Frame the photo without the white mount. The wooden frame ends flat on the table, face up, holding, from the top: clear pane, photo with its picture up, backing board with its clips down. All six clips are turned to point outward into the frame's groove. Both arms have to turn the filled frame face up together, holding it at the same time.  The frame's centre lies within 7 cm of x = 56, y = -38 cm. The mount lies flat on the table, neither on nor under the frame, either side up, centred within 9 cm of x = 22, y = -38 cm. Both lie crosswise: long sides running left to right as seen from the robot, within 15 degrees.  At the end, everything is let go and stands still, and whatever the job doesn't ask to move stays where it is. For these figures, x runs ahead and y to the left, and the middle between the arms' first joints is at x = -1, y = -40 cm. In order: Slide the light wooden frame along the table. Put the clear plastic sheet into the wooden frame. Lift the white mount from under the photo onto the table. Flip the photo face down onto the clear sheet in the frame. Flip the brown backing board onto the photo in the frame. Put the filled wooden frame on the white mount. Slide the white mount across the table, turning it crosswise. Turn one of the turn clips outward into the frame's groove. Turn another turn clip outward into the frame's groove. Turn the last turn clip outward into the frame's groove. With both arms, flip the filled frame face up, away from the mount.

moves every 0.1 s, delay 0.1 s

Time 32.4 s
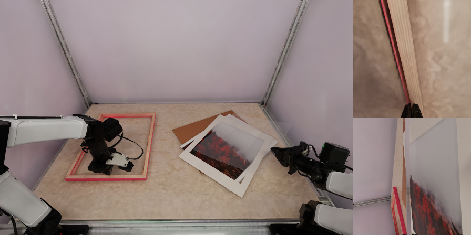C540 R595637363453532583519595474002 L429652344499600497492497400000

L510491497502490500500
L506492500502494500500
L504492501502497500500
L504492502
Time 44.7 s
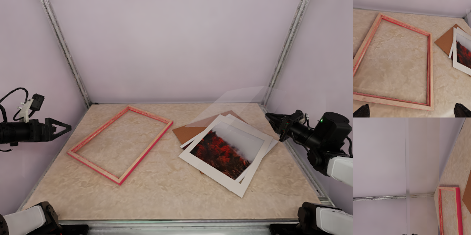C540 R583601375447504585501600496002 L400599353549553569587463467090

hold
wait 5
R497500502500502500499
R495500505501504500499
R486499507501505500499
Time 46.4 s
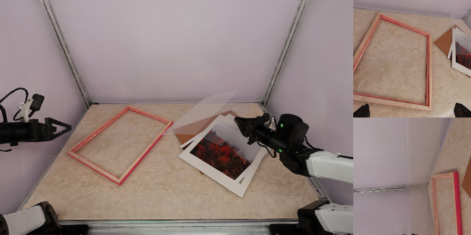C540 R550608377443510582506599492002 L400599353550553568586462467090

R444477512509504504499
R442480511509504504499
R441483510508503504499
R440485510507503504499
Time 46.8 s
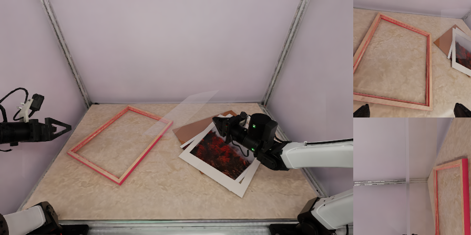C540 R532608378441510580507600494002 L400599353550553568586462467090

R440485510507502505499
R439486509506502505499
R439489508506501504499
R438491507505501504499
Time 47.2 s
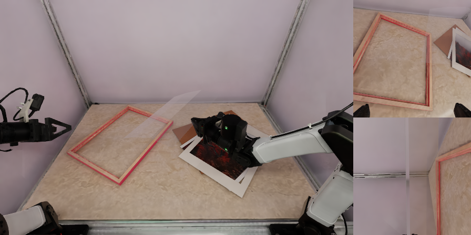C540 R508611380439509579508600496002 L400599353550553568586462467090

R438493507505501504499
R438496507504501503499
R438499506504500503499
R438502505503500503499
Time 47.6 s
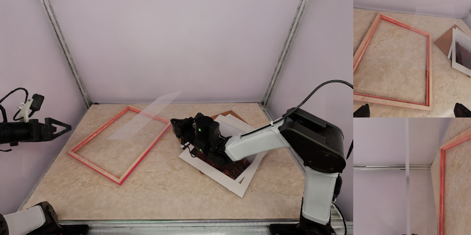C540 R490614382437507578508600498002 L400599353550553568586462467090

R438506504503500502499
R442510503502500502499
R447512503502499502499
R458514502
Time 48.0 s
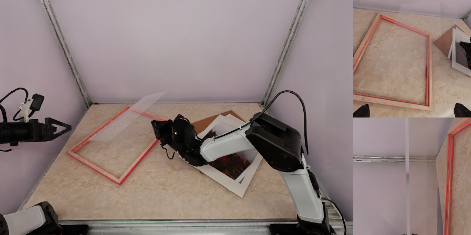C540 R470618383435504576506600500002 L400599353550553568586462467090

R466514502501500502499
R477512500
R483510499501500502499
R491507498
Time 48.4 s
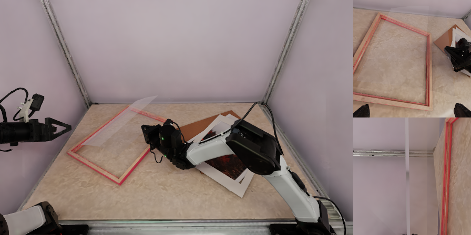C540 R460625384434504575506600500002 L400599353550553568586462467090

R494502498
R496495498502501503499
R496489498502501504499
R496486498503501504499
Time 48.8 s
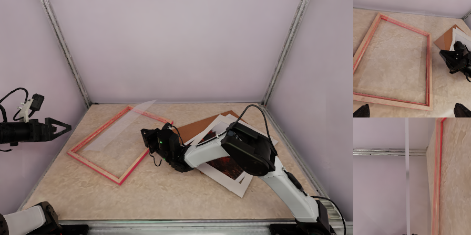C540 R459630384434506575508600499002 L400599353550553568586462467090

R496485498503501504499
R496485498503501504499
R496486498503501504499
R497487498502500504499
R498492498
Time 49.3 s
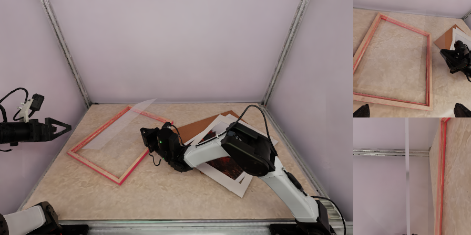C540 R458627384434503575505600501002 L400599353550553568586462467090

R499497499
hold
hold
hold
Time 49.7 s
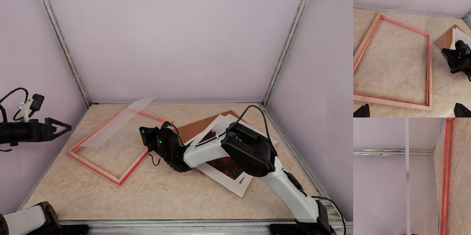C540 R458626384434502575504600501002 L400599353550553568586462467090

hold
hold
hold
hold
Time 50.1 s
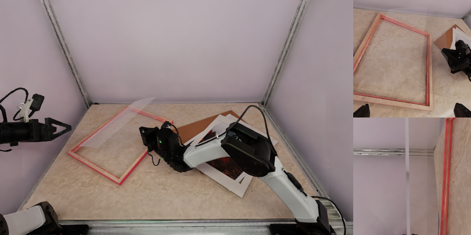C540 R458626384434502575504600501002 L400599353550553568586462467090

R499503499
R499505499
R498508498
R498509498500499500499
R497513497
R497514496
R497516497500498500499
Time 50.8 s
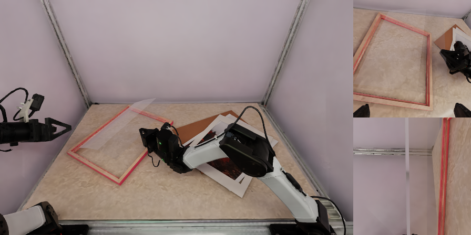C540 R458629384434502575505600501002 L400599353550553568586462467090

R497517497
R498517498
R499518498
R499518498
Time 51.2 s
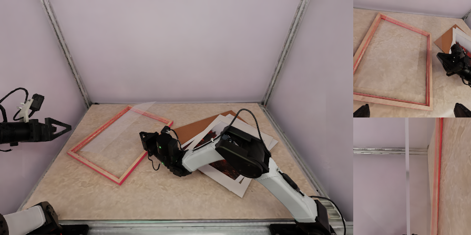C540 R458635383434503575506600501002 L400599353550553568586462467090

R499518498
R499518498
R499519498
R497513495
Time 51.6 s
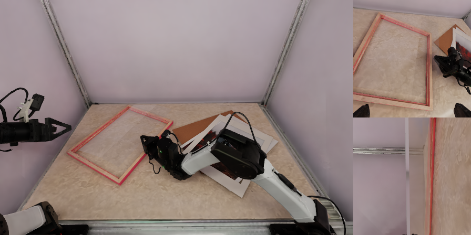C540 R458640383434503575506600501002 L400599353550553568586462467090

R496507493
R494501490
R493499489
R493500488
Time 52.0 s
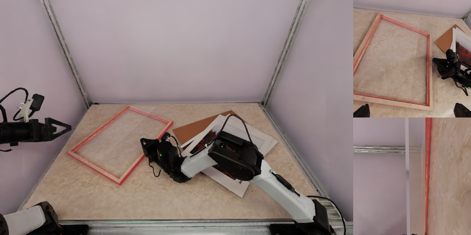C540 R457642382433503574505600501002 L400599353550553568586462467090

R495502490
R496504491
R497505492
R496506492498500498499
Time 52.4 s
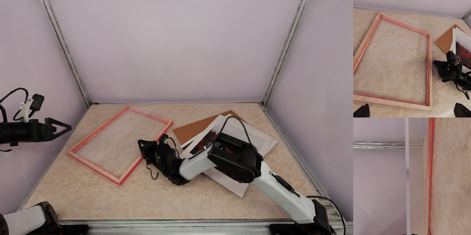C540 R455642379433502574504600501002 L400599353550553568586462467090

R495506492497500496499
R494507493493500492499
R494508495490499489499
R494510497488499486499
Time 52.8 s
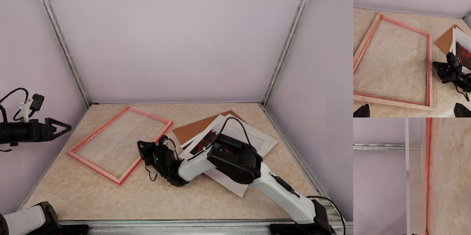C540 R454643378434505575507600499002 L400599353550553568586462467090

R495507498488498486499
R495504499489498487499
R496503500490498488499
R497506501491498488499
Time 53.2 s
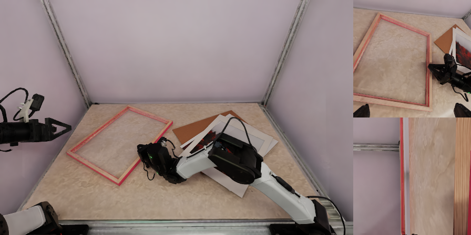C540 R453649379436520574519598490002 L400599353550553568586462467090

R499511502491498487499
R501510501493498489499
R503509500495498491499
R505508500496499494499
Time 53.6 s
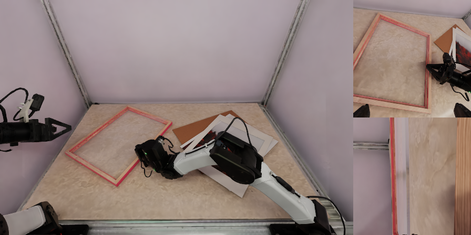C540 R451650379438529573526595485002 L400599353550553568586462467090

R505506500497499495499
R504504500497499496499
R504504500497499496499
R504503500498499497499
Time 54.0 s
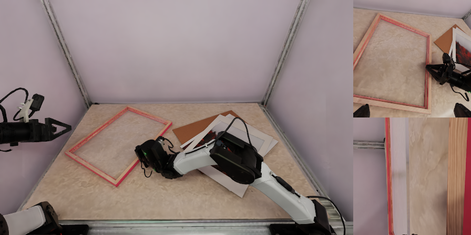C540 R452652379438531572529594484002 L400599353550553568586462467090

R503499501
R502497500
R502497500
R501498499
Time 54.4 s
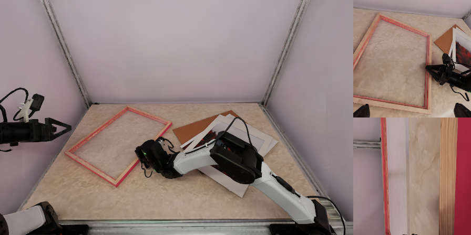C540 R452653378438533571530594482002 L400599353550553568586462467090

R501498499
hold
hold
hold
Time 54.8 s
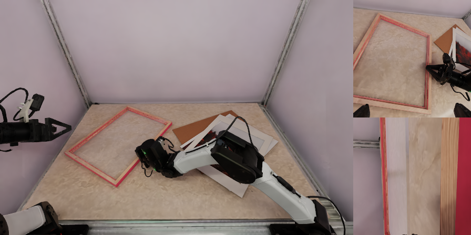C540 R452652378439534571531593482002 L400599353550553568586462467090

hold
hold
hold
hold
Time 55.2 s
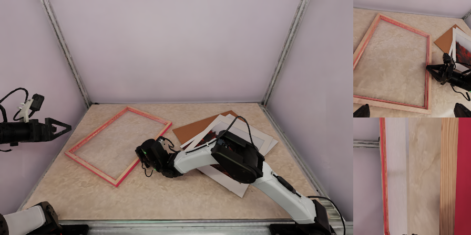C540 R452652378439535571532593482002 L400599353550553568586462467090

hold
hold
R498496501500500499514
R497494502499500498511
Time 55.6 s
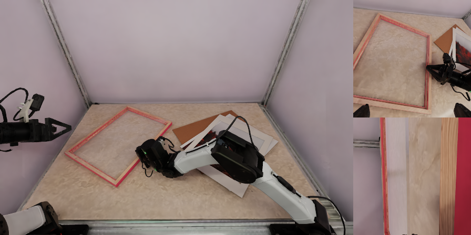C540 R452652378438534571532593482003 L400599353550553568586462467090

R495494503495500492519
R494492505492501487509
R492490506489502482515
R494496505487502479509
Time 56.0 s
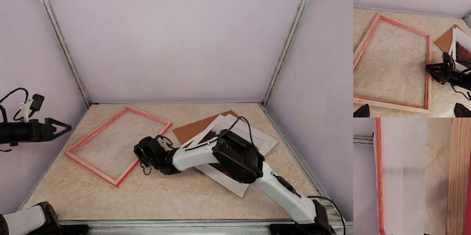C540 R449649379440542568539590480024 L400599353550553568586462467090

R499511503485502475506
R505534500483502471500
R514557496483503471500
R524569492484503472500
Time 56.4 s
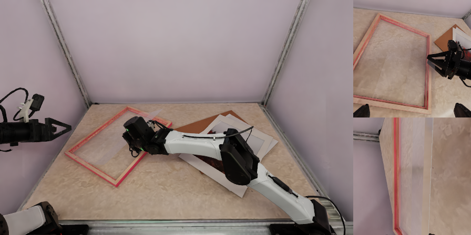C540 R443635381443549565547585477029 L400599353550553568586462467090

R530566490486504476500
R526547492490504483500
R520532495493504489500
R517525497494504491500
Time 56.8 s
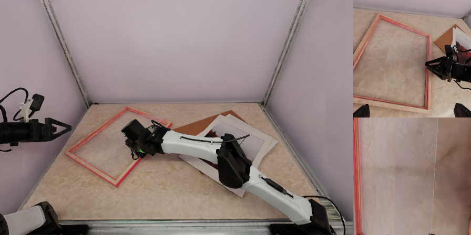C540 R448646378454566560562572469029 L400599353550553568586462467090

R518522497494504491500
R517515497495505492500
R516511497495505493500
R516508498495505494500
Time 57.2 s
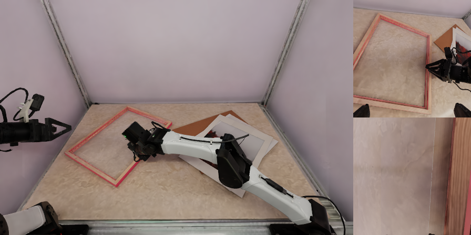C540 R452651376459572556568565467029 L400599353550553568586462467090

R524497497498500488500
R532487496501495482500
R551475500503489474509
R569467506504484469509
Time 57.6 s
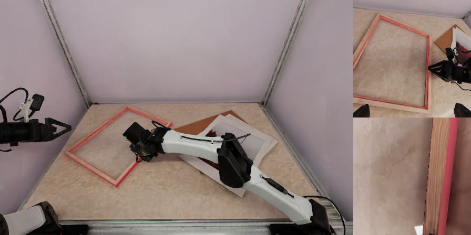C540 R456650374464576554576558469031 L400599353550553568586462467090

R583470514502482468512
R589476519501481467507
R590488520498480468511
R588499517496479467507
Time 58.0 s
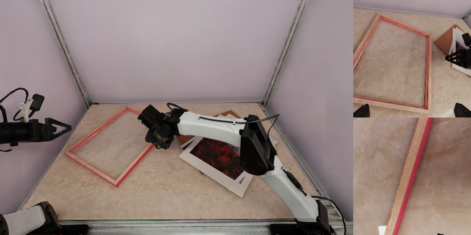C540 R481636380476582551593535487046 L400599353550553568586462467090

R587508513493477468511
R586508513491476469507
R586507513490475471510
R586504515489474473506
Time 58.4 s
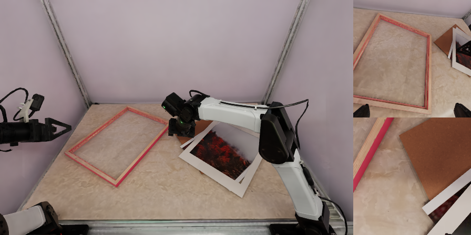C540 R502636386487589544599512504057 L400599353550553568586462467090

R586507513487474476510
R585508512486473477507
R585511511484473479511
R584512510483472481507
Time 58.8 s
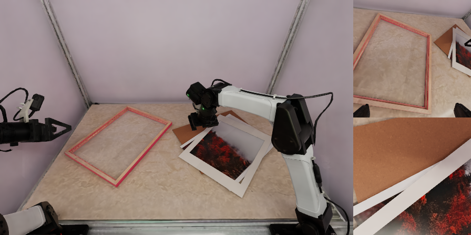C540 R527635395495594535596495526069 L400599353550553568586462467090

R583514509482472484506
R581514509481472486500
R579515509480471489500
R576516511480471491500
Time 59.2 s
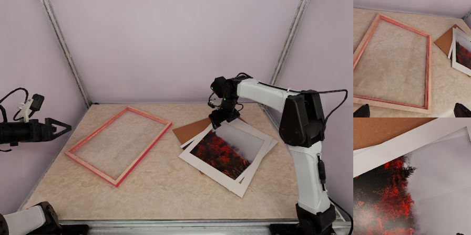C540 R553636401501597523587488549075 L400599353550553568586462467090

R574526513479472493500
R574535510477473495500
R566540510479477497500
R558540509481480499500
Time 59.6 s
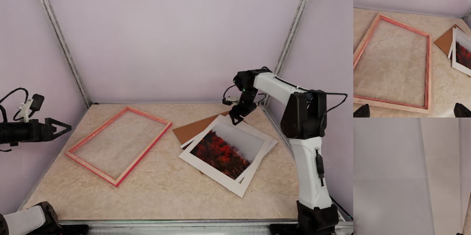C540 R580639412501599512571491570075 L400599353550553568586462467090

R541541507486485500500
R528542506488489501500
R513542499490495500500
R504539499493499500500
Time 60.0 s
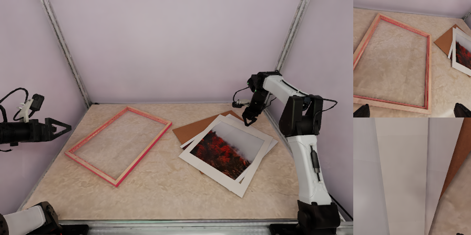C540 R593646417500600507563494577075 L400599353550553568586462467090

R500536494493501500500
R499536491492502500500
R499531491493502500500
R500528491493503500500
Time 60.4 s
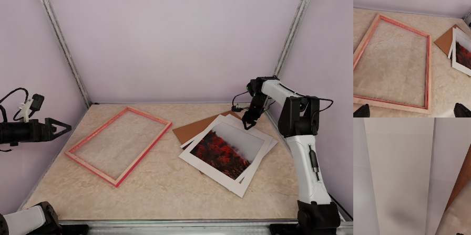C540 R593652418500600505561496579075 L400599353550553568586462467090

R500526490493503500500
R500523490493503500500
R500522489493503500500
R500520488492503499500
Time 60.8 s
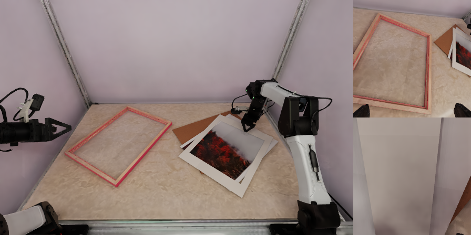C540 R593656417499600504561497579075 L400599353550553568586462467090

R500518488492503499500
R500515489493503499500
R501515489493503499500
R500515489493503499500
R500515489493503499500
R500515491494502499500
